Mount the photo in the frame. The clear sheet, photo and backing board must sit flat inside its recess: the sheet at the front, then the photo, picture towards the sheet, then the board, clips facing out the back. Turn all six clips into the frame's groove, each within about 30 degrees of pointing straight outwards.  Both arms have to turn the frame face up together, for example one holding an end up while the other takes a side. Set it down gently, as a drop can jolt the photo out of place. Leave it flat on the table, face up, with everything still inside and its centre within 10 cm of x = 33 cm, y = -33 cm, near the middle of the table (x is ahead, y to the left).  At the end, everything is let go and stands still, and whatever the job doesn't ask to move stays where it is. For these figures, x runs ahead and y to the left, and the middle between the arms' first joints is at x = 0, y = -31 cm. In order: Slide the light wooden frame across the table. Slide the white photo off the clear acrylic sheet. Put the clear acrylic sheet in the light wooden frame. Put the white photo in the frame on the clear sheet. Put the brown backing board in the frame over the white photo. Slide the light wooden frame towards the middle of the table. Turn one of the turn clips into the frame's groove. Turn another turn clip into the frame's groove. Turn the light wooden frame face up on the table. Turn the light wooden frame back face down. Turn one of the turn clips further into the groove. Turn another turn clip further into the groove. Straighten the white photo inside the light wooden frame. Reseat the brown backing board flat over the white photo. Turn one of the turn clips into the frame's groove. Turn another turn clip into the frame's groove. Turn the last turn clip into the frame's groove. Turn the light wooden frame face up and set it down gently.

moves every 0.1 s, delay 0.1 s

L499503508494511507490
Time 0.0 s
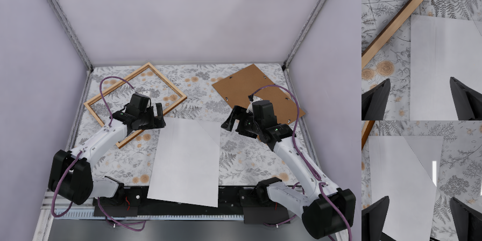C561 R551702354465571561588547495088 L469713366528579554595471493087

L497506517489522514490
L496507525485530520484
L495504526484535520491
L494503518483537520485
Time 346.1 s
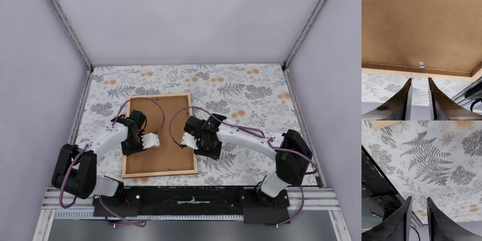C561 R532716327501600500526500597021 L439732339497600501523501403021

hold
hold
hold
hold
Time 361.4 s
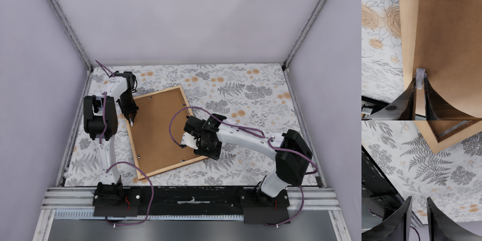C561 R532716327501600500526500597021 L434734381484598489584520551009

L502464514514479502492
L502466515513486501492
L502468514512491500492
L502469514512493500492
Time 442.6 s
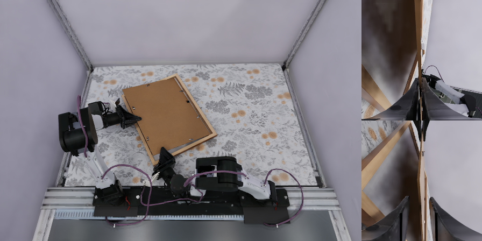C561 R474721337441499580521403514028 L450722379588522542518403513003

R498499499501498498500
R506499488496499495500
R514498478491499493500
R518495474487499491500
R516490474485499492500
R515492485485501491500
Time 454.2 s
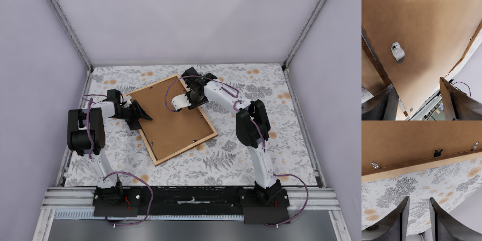C561 R520720401487595528458469585028 L457734379561575525566434537060

L494490508496499518506
L494491508497499517507
L494493508497499516500
L493494508496498516505
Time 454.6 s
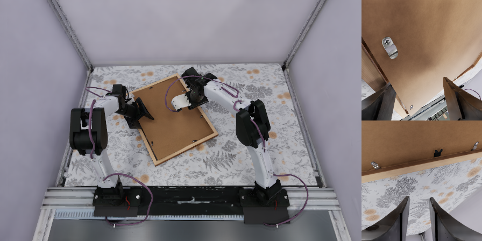C561 R520720401487595528458469585028 L456733378548586519577449539068

L493495508496498515500
L493494508495497515505
L491493506495497516500
L486490503497497512500
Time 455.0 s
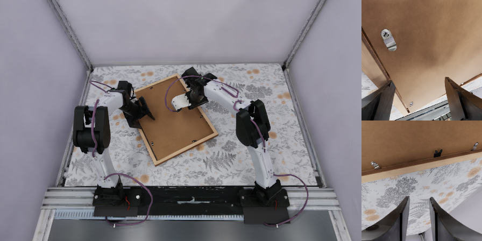C561 R520720401487595528458469585028 L456734379536593513583462541073

L481489500499497509500
L482471496500498506496
L484452491500500506500
L492452479498503510478
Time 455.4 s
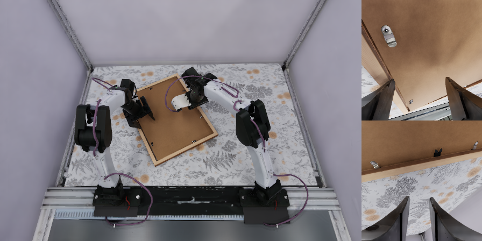C561 R520720401487595528458469585028 L454733377529595509585470543071

L502457471500506513481
L506471472500507512486
L512483466498509513480
L511492462496508515481
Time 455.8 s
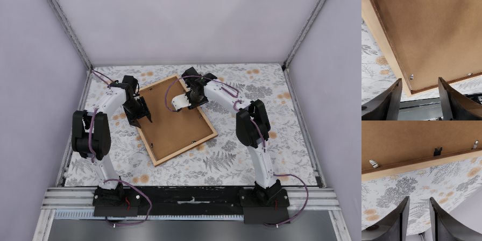C561 R520720401487595528458469585028 L458723368519598505592480534040

L507494466496505514486
L507494469498504513482
L506493475500503511483
L504495477500502511487
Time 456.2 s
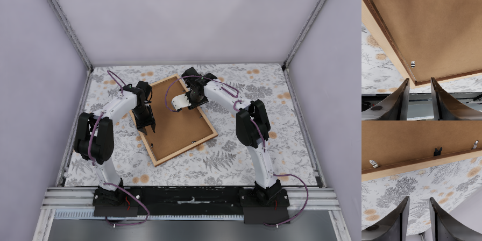C561 R520720401487595528458469585028 L462724359509600499596491527017

L502495481500501509500
L500498489501500507500
L496501495502498504500
L494502499503497503500
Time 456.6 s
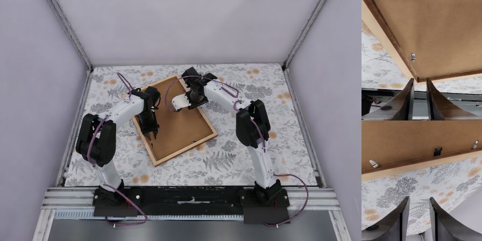C561 R520720401487595528458469585028 L464726354502600496597499523016

L495503502503497502500
L497502505505497501500
L499502507505498500500
L499504507505498500500
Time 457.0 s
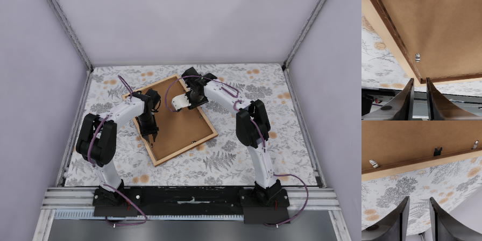C561 R520720401487595528458469585028 L463729352500600495597501524016

L500501507505498500500
L500500507504498500500
L500498507504498500500
L499497507504498500500
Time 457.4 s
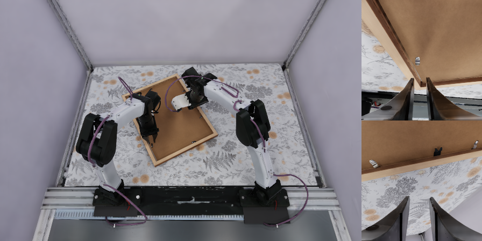C561 R520720401487595528458469585028 L463730352501600496597501524016

L499497506504498500500
L499497506503498500500
L499497505503499500500
L499496504
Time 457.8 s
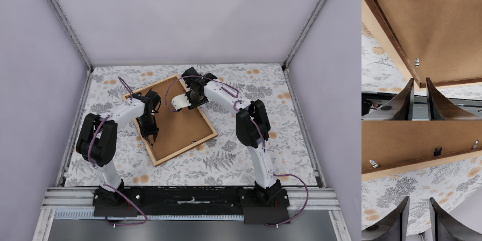C561 R520720401487595528458469585028 L463730353500600497597500525016

L499496504
L499496503
L500496502
L501497502
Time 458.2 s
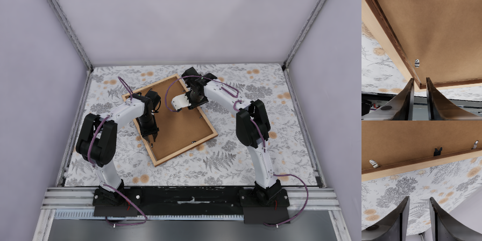C561 R520720401487595528458469585028 L463729353500600498597500525016

L501498501
L501499501
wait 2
L498507497
L495514494
L495513493
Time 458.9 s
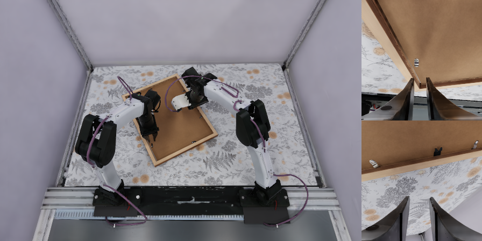C561 R520720401487595528458469585028 L463730353501600499597499525016

L495510494
L497504499
L498502500
L497509499
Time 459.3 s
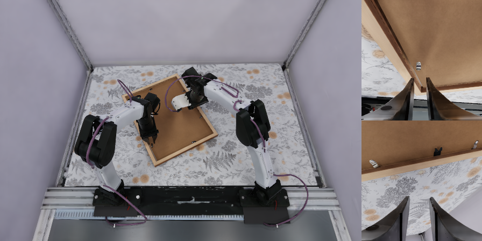C561 R520720401487595528458469585028 L462732352501600499597499525016

L497516498
L497522498
L498524499
L498520500
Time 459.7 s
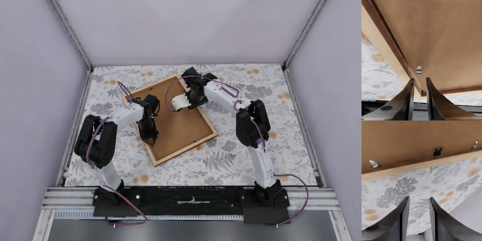C561 R520720401487595528458469585028 L462735352501600500597499525016

L498516500
L497512498
L497510497497500502500
L496510496497500502500
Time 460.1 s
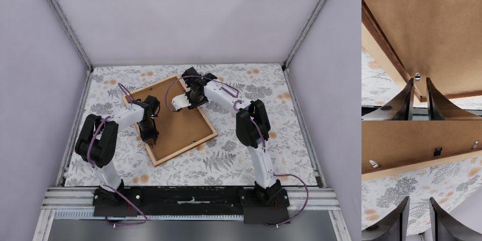C561 R520720401487595528458469585028 L463736353502600502597498525016

L496510495496500502500
L497509496496500502500
L497506497
L498504498
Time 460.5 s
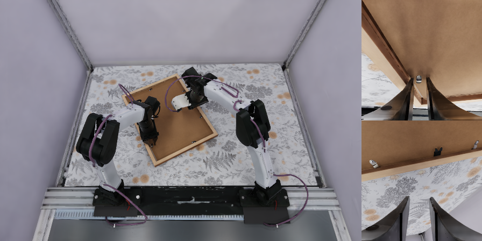C561 R520720401487595528458469585028 L462738352501600500597499525016

L498503498
L498503498
L498503498
L498503498
L498503498
L498503498
L498503498
L498503498
L498503498
L498503498499500501484
L498503498499500501484
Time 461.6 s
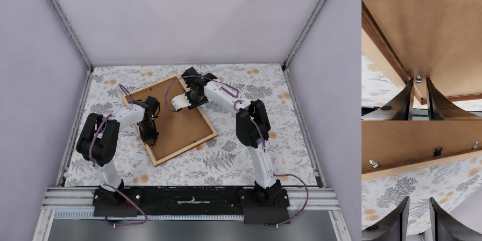C561 R520720401487595528458469585028 L462738352501600500597499525011

L498503498499500501490
L499503498499500501493
L499503498499500501493
L499503498499500501493
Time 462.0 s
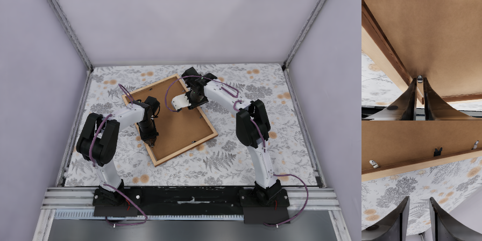C561 R520720401487595528458469585028 L462738352501600500597499525007

L500502499499515501493
L500502499499529501493
L501502499500541501493
L500502500500548502493
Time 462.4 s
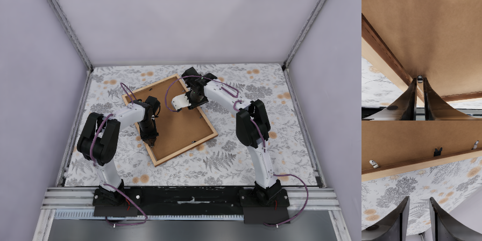C561 R520720401487595528458469585028 L462738352501600499600499505007

L500502500501552502493
L501502500501554502493
L501502500501555502493
L501502500500555502493
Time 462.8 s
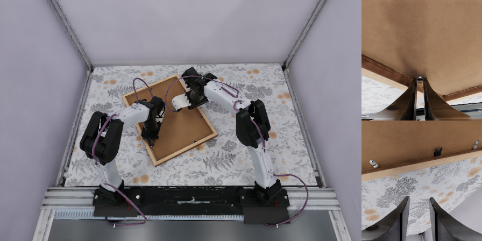C561 R520720401487595528458469585028 L463738352501600499591499459007

L501502500500555502493
L502502499500555501493
L502502499500555501493
L502502499500555501493
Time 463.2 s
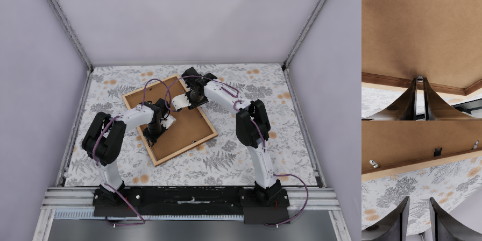C561 R520720401487595528458469585028 L463738352499600499566500425007

L501502499500541500493
L501502500500527500493
L501502500500515499493
L502502499501509499493
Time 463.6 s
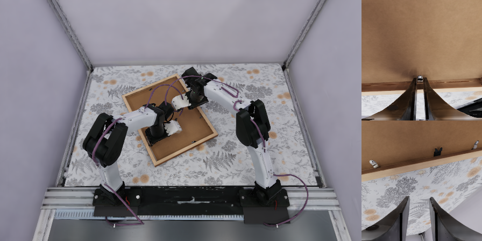C561 R520720401487595528458469585028 L464738352498600498539499408007

L502502499501506499493
L502502499501505499493
L502502499501504498493
L502502499501503498493
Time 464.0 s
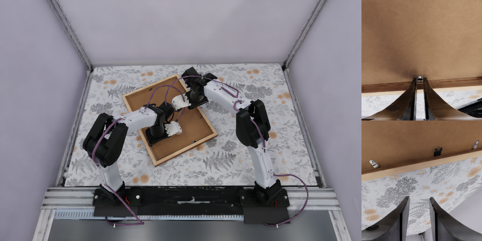C561 R520720401487595528458469585028 L464738352498600498537499407007

L502502499501503498493
L502502499501503498493
L502502499501503499493
L502502499501503499493
L502502499501503498493
L502502499501503498493
L502502499501503498493
L502501499501502498514
L502500499501502499507
L502494499501502499507
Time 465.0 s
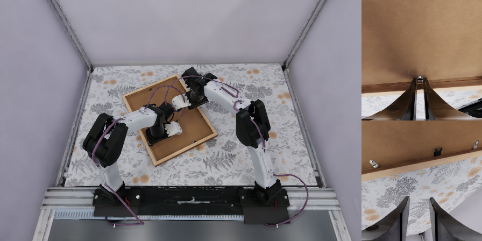C561 R520720401487595528458469585028 L463738353497600500536501407017

L503488496499502498500
L502476496499502498500
L503464497500502498500
L503465498500502498500
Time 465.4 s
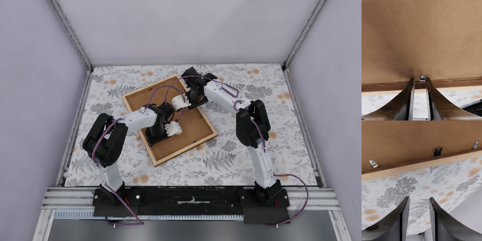C561 R520720401487595528458469585028 L463737351495600498536500407015

L506468502502502496500
L499469512503489496500
L492467522502476496500
L486469536503461496500
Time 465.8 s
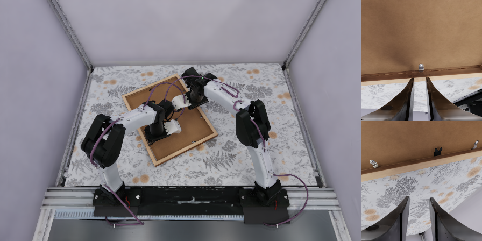C561 R520720401487595528458469585028 L461732354496600498541500409015

L482476542503451496500
L481486538500447497500
L482489535498446497500
R505501480496508499500 L484486537500445497500
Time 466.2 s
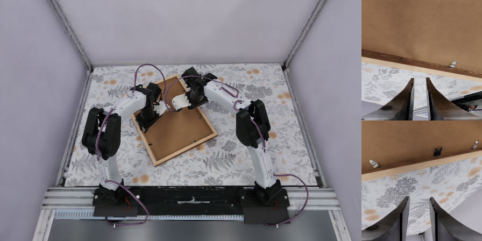C561 R520720401487595528458469585028 L453729369497600499579502439015

R511502459492517499500 L485484539501444497500
R515502440489524498495 L485484538501443497500
R513500431488528498495 L485484539501442496500
R501500429488529499493 L485485539501442496500
